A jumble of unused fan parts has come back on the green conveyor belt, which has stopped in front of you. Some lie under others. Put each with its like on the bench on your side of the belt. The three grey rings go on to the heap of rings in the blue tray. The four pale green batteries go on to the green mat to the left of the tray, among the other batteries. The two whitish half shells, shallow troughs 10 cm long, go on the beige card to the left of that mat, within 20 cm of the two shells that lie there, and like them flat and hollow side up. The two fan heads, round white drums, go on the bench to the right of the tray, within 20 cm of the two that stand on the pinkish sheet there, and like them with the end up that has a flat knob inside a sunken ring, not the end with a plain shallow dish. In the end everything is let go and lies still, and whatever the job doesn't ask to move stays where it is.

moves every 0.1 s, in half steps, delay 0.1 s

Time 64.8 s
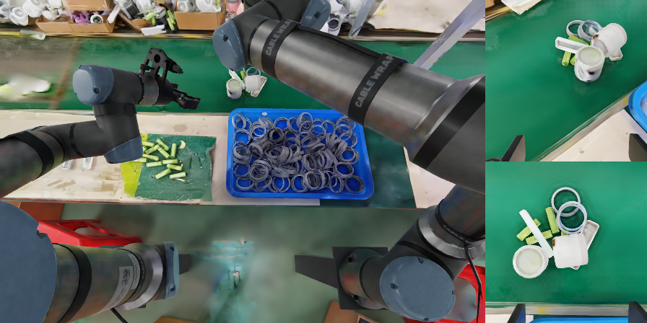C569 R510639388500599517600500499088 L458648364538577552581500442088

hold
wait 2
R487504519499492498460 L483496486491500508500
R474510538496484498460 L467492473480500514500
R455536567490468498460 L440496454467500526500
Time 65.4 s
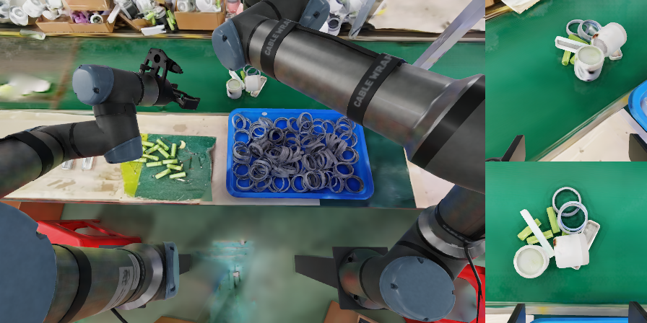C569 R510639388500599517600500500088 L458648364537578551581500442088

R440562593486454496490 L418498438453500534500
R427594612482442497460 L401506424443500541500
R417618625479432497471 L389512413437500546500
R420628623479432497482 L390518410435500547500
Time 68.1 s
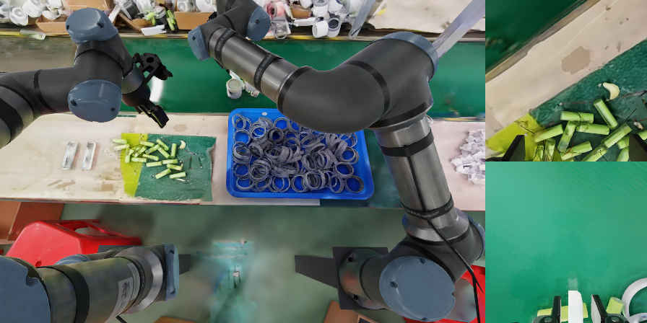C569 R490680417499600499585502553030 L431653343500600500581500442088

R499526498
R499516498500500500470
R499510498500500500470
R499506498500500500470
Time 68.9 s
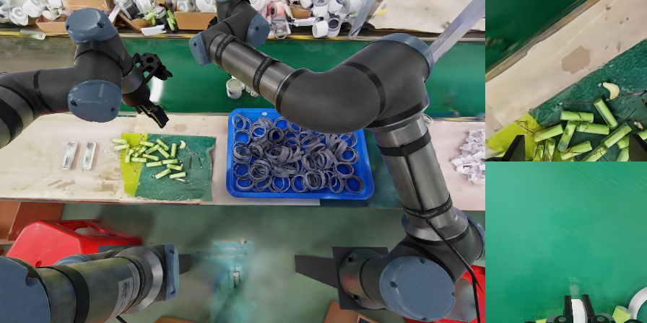C569 R490684417498600499585502553012 L431653343500600500581500442088

R499502498499500498488
hold
hold
hold
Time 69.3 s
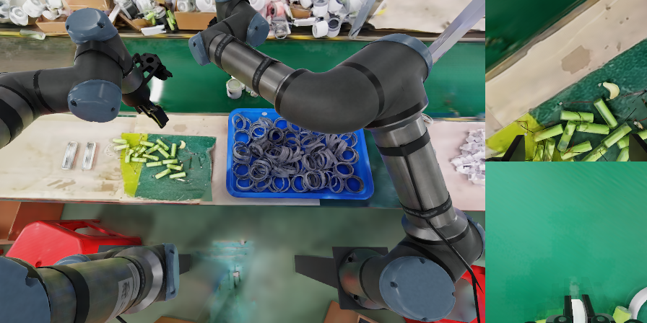C569 R490684417499600499585501553012 L431653343500600500581500442088

R500476497 L498492507498492491464
R500454497 L499486514497486484464
R500426497 L498476528495474473464
R498402501 L497468539494466465490
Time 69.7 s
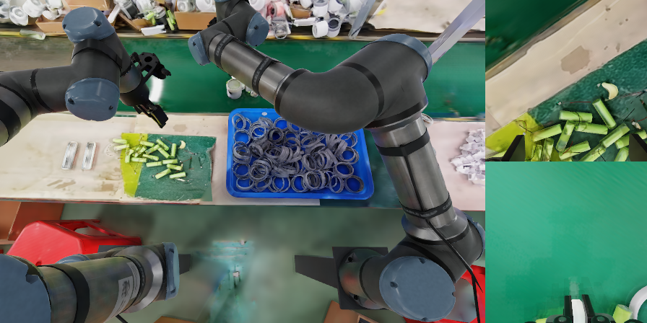C569 R490683416500600498585501553012 L431652343502600499583498444084

R484388493496508508490 L496464551492456457473
R467386483492516515490 L494460558491450452489
R428390456481534530490 L493456566490442445500
R393394433471548540490 L493454572489438441500
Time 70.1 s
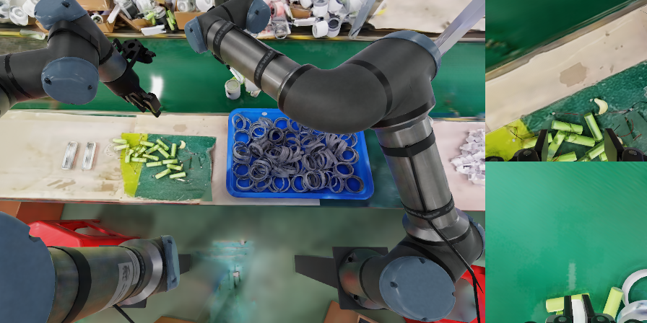C569 R488672415497600497586504551012 L431648348519598498589482459052

R360402412462562551490 L492454577489436438500
R335408396455570559490 L492454583488434437500
R318418387452576564490 L492456583489436438500
R311428380449578567490 L492460580489438441500
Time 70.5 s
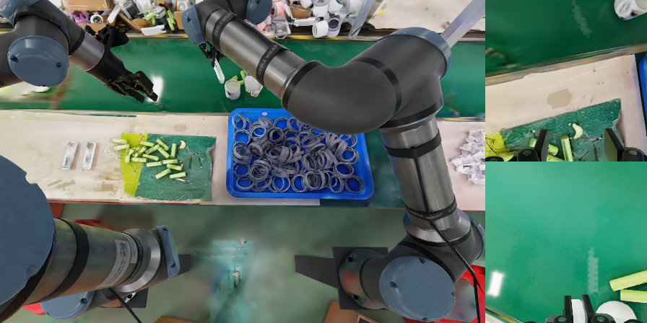C569 R473662406476596486592527527012 L430643357543590502589458484052

R318440384451574563490 L494466573490444445500
R327450389454570560490 L494472568491450452500
R356466407461558549490 L497480558492458460500
R383480424467546541490 L499486551494466465500
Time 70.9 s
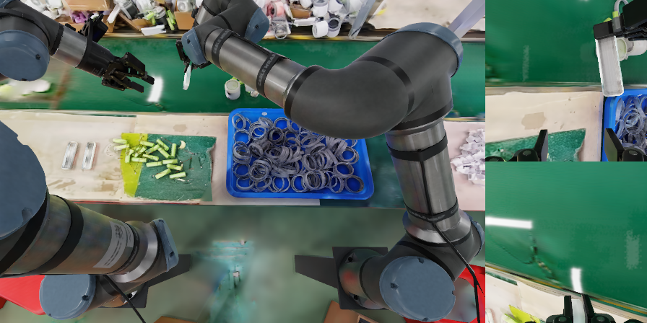C569 R450656393446582481584553490012 L429639366561579511578438506052

R422486448478530529490 L500490537495476475500
R452490468487518519490 L499494524497484484500
R474492482493510511490 L499496514498492491500
R488494492497504505490 L499498508
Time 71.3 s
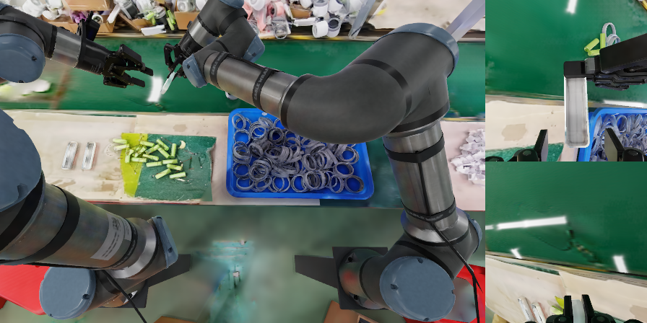C569 R439654385433572482573562472012 L429638370568572517570430516052

R495496497 L500500506
R499496498
hold
hold
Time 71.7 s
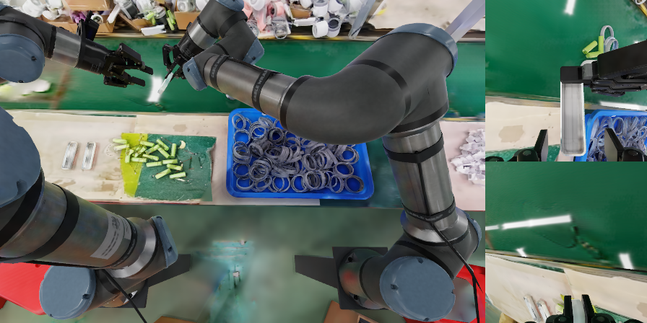C569 R438654385431570482572563470012 L429637371569571517568429517052

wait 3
L516518500
L533536501
L546550505
L558560506
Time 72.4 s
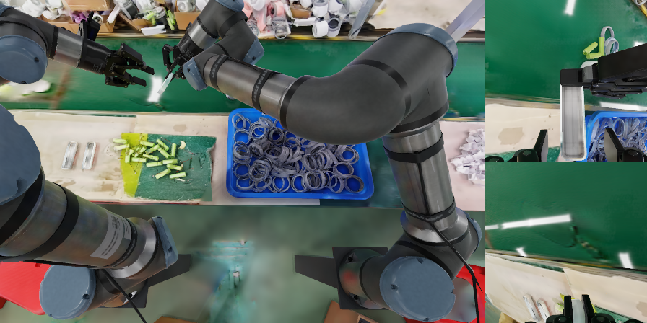C569 R438654385431570482572562470012 L430639372569571517569429517052

L553556507
L548548507
L534534506
L523522502
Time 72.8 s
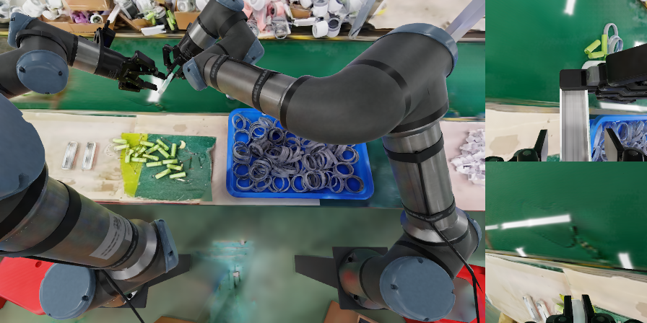C569 R438654385431571482572562470012 L436645373569571517569429517052

L514514501
L509508498
L506506498501500502460
L503504497501500502460
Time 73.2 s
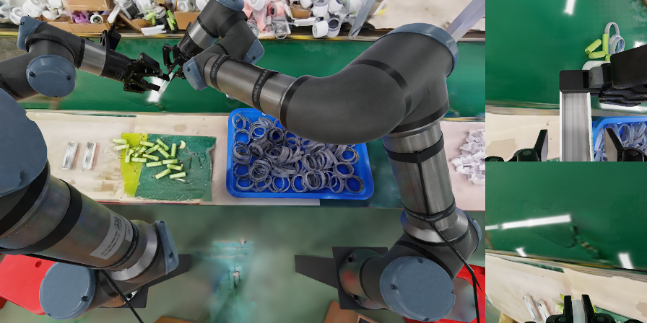C569 R438654385431570482572563470012 L438647373569571517569429517052

L503502497501500502460
hold
L500498500500500500460
L500498500500500500472
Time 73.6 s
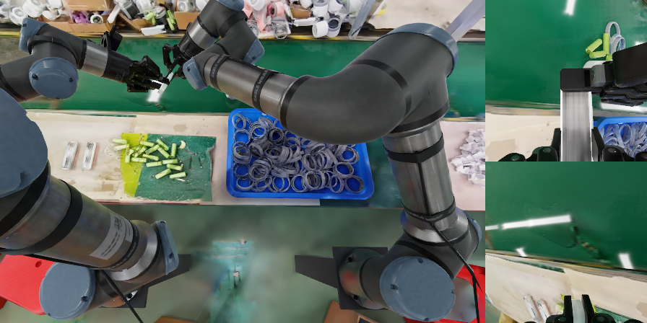C569 R438654385431570482572563470012 L439648373568571518569429517028

L500498500500500500473
L500498500500500500473
R499500498500500500518
R500500500500500500518
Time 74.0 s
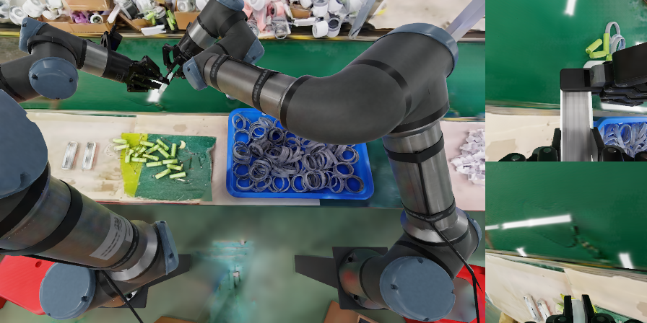C569 R438654385431570482572563470012 L439648373568571518569430517028

R500500500500500500518
R500502500500500500518
R517484504500500500509
R533468508
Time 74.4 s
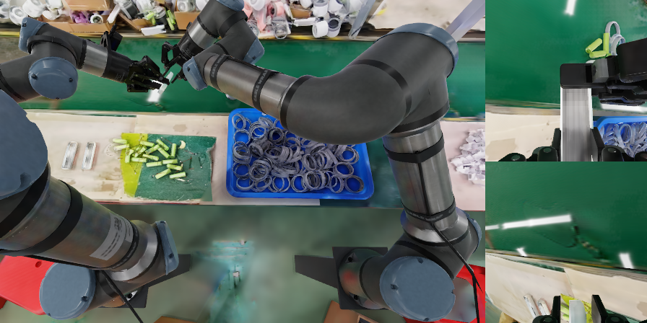C569 R438653385431570482572563470030 L439648373568571518569430517028

R564460519506494492500 L485484497
R593462529510486484500 L468468493
R631478546518472472500 L439462484502498506490
R664494563526460462500 L414460473503498510490
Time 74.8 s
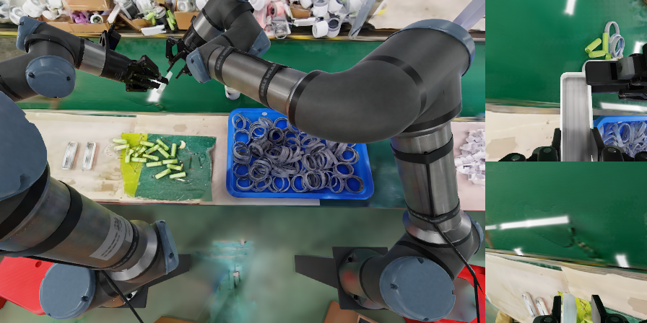C569 R444650387433572482574561473030 L438646372568571517569430517028

R690510575532450454500 L380478455507496520490
R709526582535444452500 L352498440510496531490
R717538586537440448494 L327520426513494537490
R723544589538440446494 L313536415514494541490
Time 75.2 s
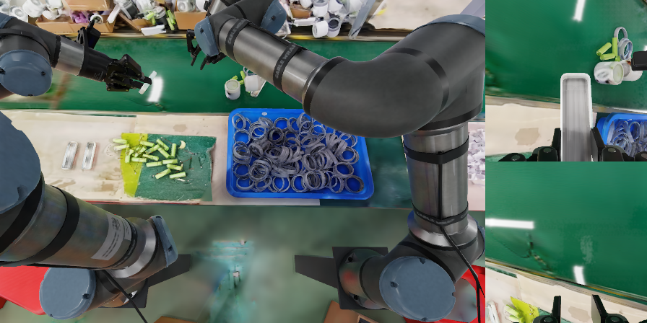C569 R465650396451585482587549495030 L425643368563575520574434516028

R724552591537438445494 L303548410515494545490
R722562592539438444490 L299556408516494547490
R710566587536442446500 L298562407515494548490
R696566583533446449500 L298566404515494548490
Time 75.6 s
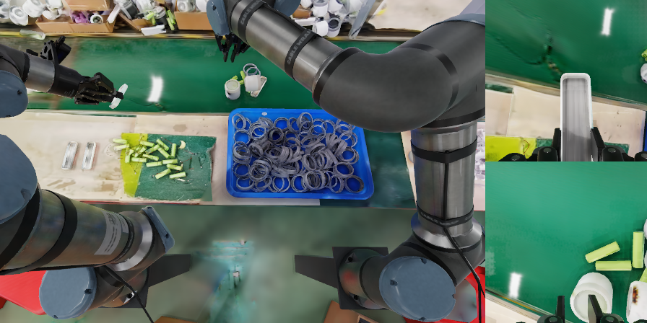C569 R492656407475596488593527524024 L402648358548584527584448514028

R663560569526454457500 L298570404515494548490
R635558554521462463500 L301570404516494547490
R591544536513474476500 L301572404516494547490
R557530520508484485500 L301574404516494547490
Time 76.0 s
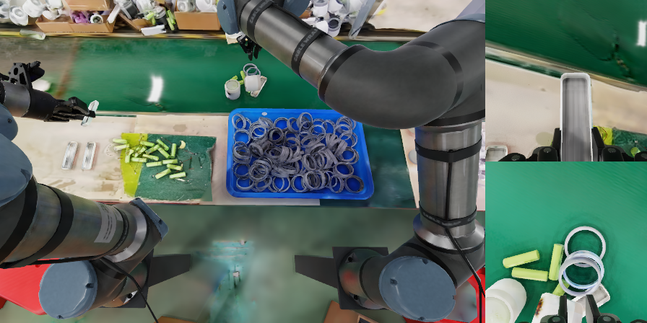C569 R512662416495600497589506545020 L377656347530589534592464513028

R532520510504492492500 L302576406516494547490
R517514504502496496500 L303578405515492548490
R508510501 L316576410515494545490
R506508500 L328572415512494542490
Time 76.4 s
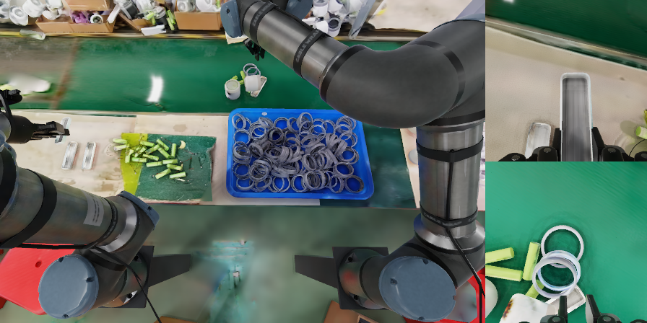C569 R517664418499600500587501549020 L353664336511591541597482514028

R504508499 L358560429511494535490
R502506499 L387550441508496528490
R500504497 L424536460506496519490
L454524474503498510490
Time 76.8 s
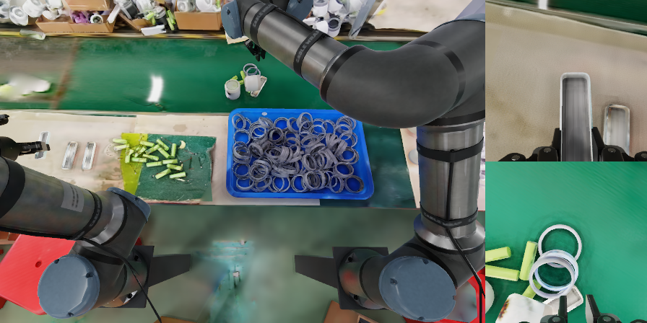C569 R518665418500600500587500550020 L335672328496589545599497516028

L477514485
L488508492
L496506495
L499504498
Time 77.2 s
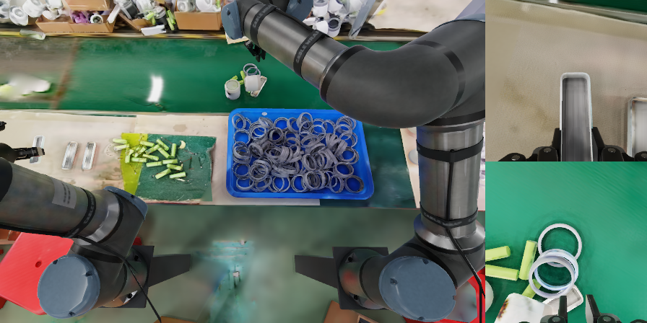C569 R518665417500600500587500550020 L331674326493588546599500516028

hold
hold
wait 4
R500524506500492500506 L502516499503500500490
R499550508500484500506 L500532497507500502490
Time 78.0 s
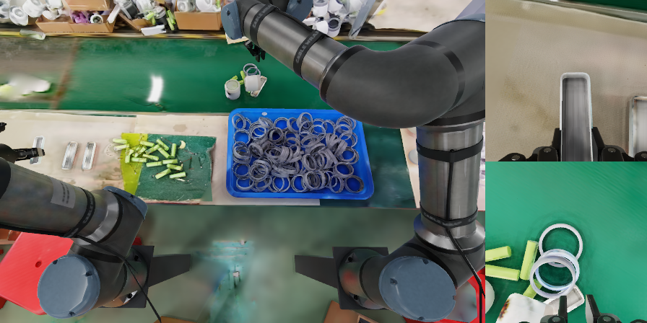C569 R517665417500600500587500549020 L331674325493588546599500516028

R499572508500484500506 L500542497507500502490
R500588506500486500506 L499544496507500502490
R501584504500492500500 L500542497
R501576502 L500538497
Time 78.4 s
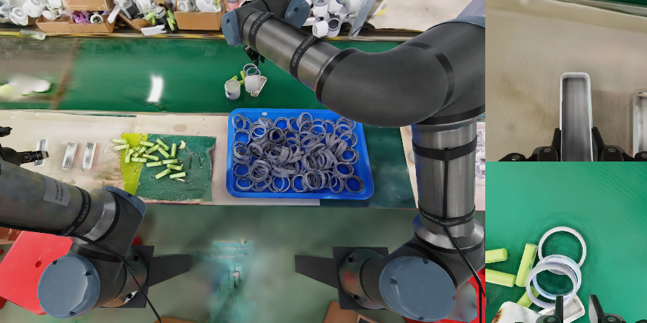C569 R517672418500600500584500554026 L331678325492587549599500516028

R503562500 L499528498
R503552500 L500520500
R503538500 L500512500500500500515
R503526500 L500506500500500500515
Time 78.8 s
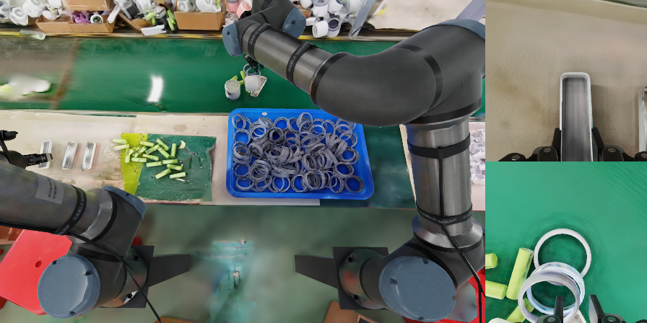C569 R517680418500600500583500555026 L331682325492587549599500516028

R503516500500500500474 L500502500500500500515
R503510500500500500475 L500502500500500500515
R503506500500500500474 L500500500500500500515
hold
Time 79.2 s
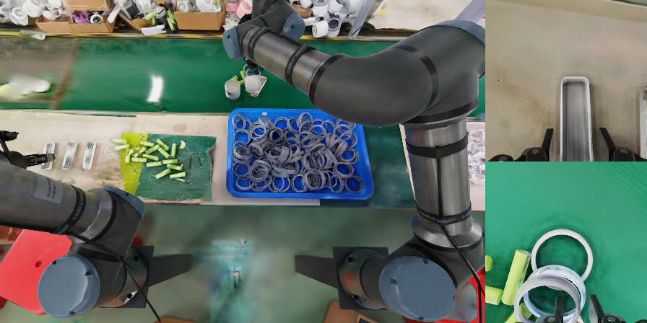C569 R517682418500600500583500555019 L331683325492587549599500516042

R500500500500500500488
hold
hold
R500474500 L500476500
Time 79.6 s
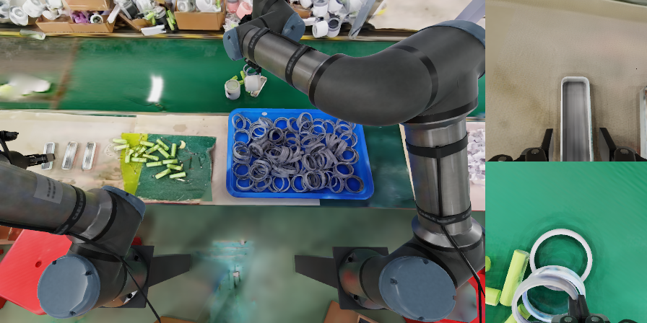C569 R517683418500600500583500555005 L331683325492587549599500516043

R500450500 L500454500
R504418489 L530442514497506503534
R507386481 L560438528494510502534
R520366441 L608446547490516503534
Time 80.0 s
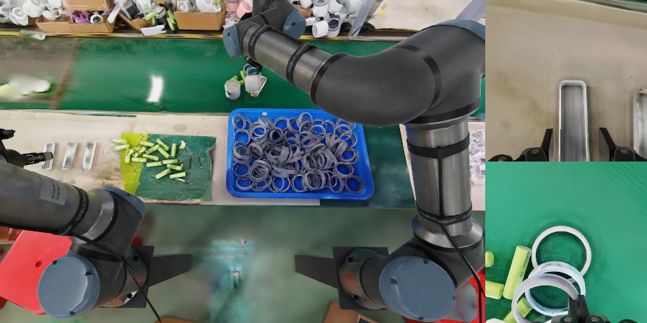C569 R518679418500600499583500555005 L332679325492587549599500516043

R535356405 L647454564485522504534
R550370361 L677462575484526506525
R561386328 L693468582481528506509
R570416304 L703472585481530506500
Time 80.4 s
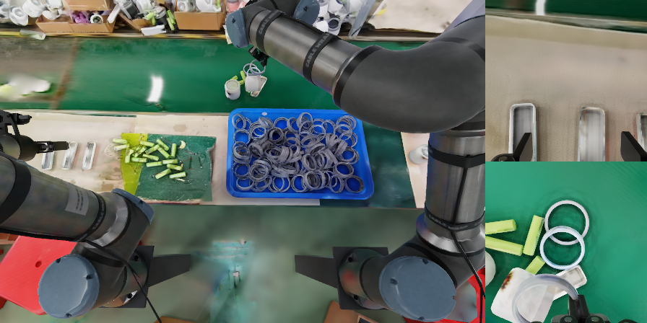C569 R521663408500600500583500555005 L347673332495589545600502508077

R574438290 L707476586481530506500
R579466281 L709476588482530507500
R581486277 L709478588482530507500
R577510291 L710478589482530507500
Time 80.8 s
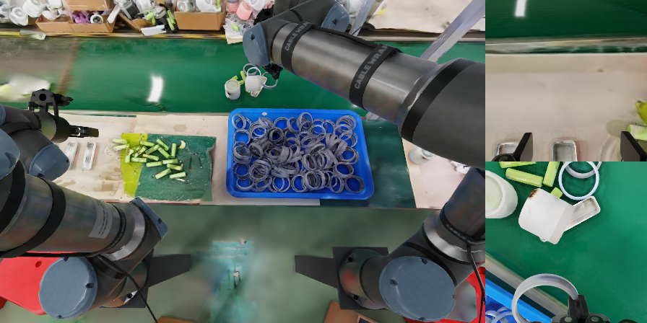C569 R530655384500600500583500555005 L372671343498592538600504495076

R571526303 L710480589482530507500
R558538340 L711484588480530507500
R547542373 L711484588480530507500
R531534416 L713486590480530507500
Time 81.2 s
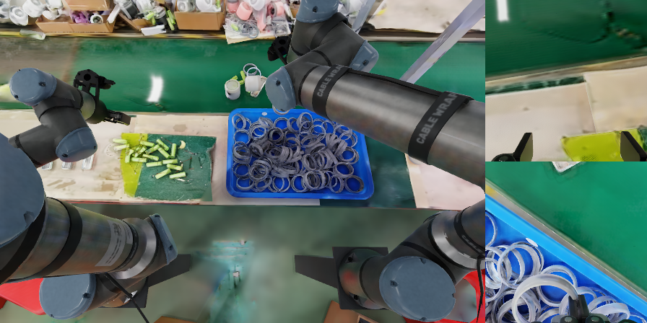C569 R539658360500600500583500555005 L397668354500595531598506482076

R518522450 L713488590481530506500
R509510474 L713488590481532506500
R502502487 L713490590481532506500
R500498494 L713492590481532506500
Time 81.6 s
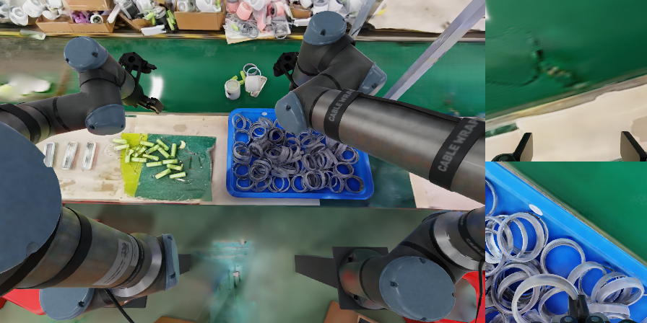C569 R542662352500600500583500555005 L422667365501597523595506469076

R499496498 L713492590481530506500
R497496500 L714494588481530506500
L714496588481530506500
L714498588481530506500
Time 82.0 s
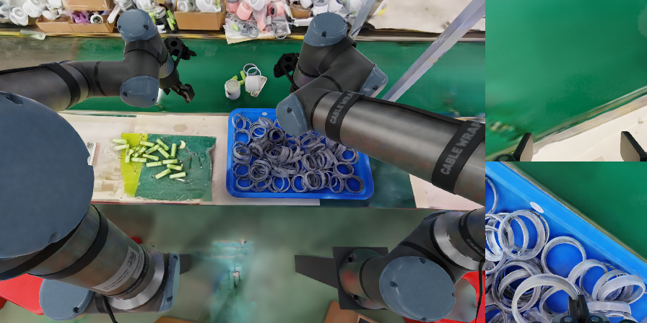C569 R542661352500600500583500555005 L447666376502599515590505457076

L714500588481530506500
L699504583482528507500
L687508578484528506500
L654510564487522506500
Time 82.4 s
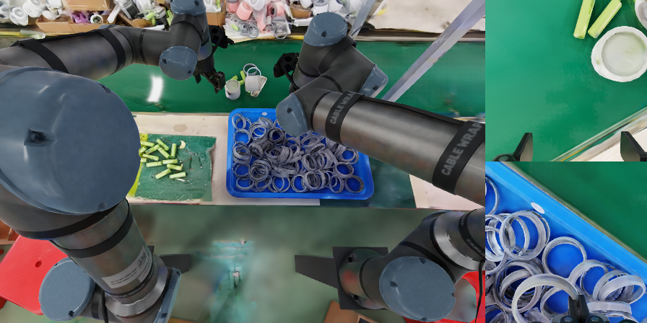C569 R542661352500600500583500555005 L472666386501600507584503446076

L625512551488518505500
L584510534493512504500
L552506521496508501500
L529504512
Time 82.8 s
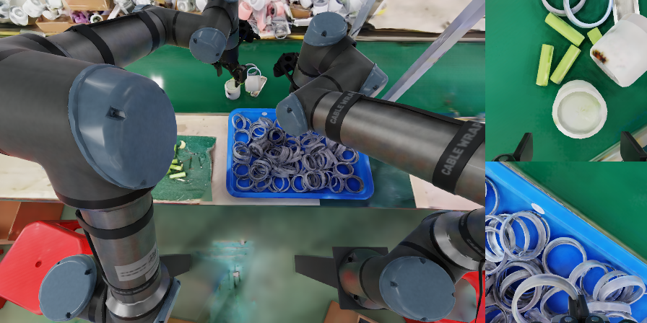C569 R541661352500600500583500555005 L488667393499600502579502439076

L514502507
L508502504
L504500502
hold
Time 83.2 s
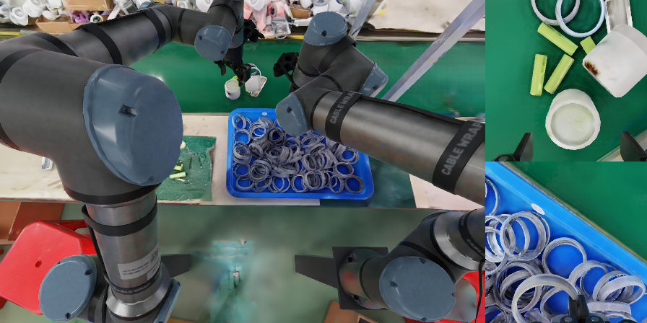C569 R541661352500600500583500555005 L491667394499600501578501438076

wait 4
R502516499 L498524501499498498500
R502530499 L497550505497496497500
R500538500 L497570505497496497500
R502544499 L495586504
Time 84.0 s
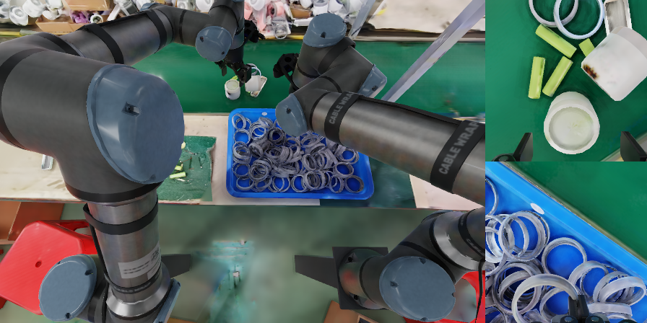C569 R542663352500600500583500555005 L491669394500600501578501438076

R500534500 L496580501
R500524500 L497572500
R500514500500500500515 L497560500
R500508500500500500515 L497550500
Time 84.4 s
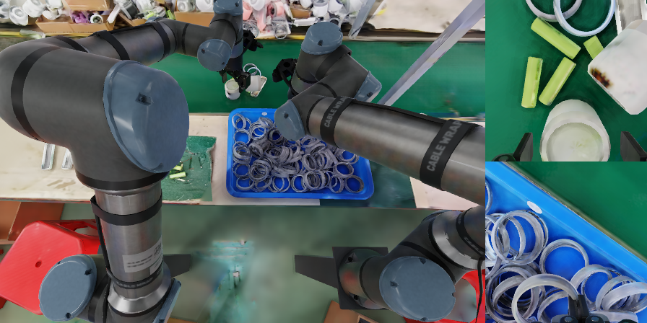C569 R542667352500600500583500555005 L491678395501600500579499439076

R502504499500500500515 L497536500
R502502499500500500515 L497524500
L497514500500498500460
L499508498500498500460
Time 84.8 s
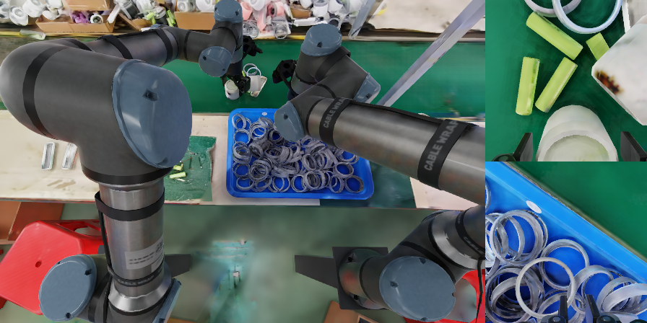C569 R542667352500600500583500555019 L491683395501600500579499439076

L499506498500498500460
hold
L499500498500500500460
L499500498498500501460
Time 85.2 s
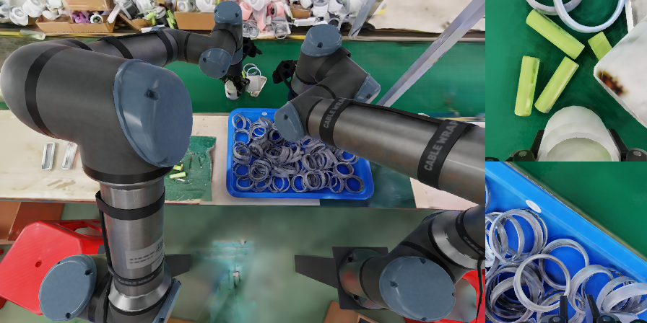C569 R542668352500600500583500555019 L491684395501600500580499440057

L499498498498500501460
R500476500 L499476498498500501460
R500452500 L499456498
R500440500484514500540 L507430489499492490490
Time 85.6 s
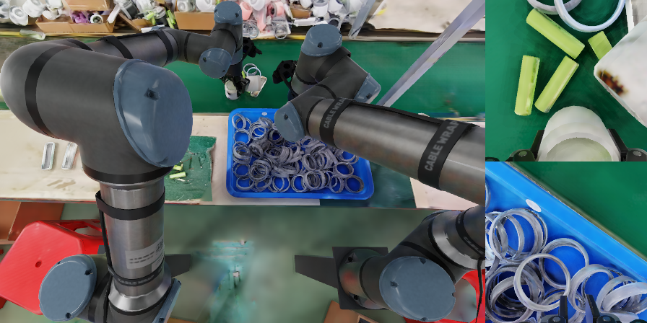C569 R542667352500600500583500555019 L491684394500600499580499440057

R503436500470526502540 L517404483502482480490
R507434499450546503540 L536382462505466462490
R509434498433562504540 L549374437503452448490
R513432497420574505540 L565364416502440435490
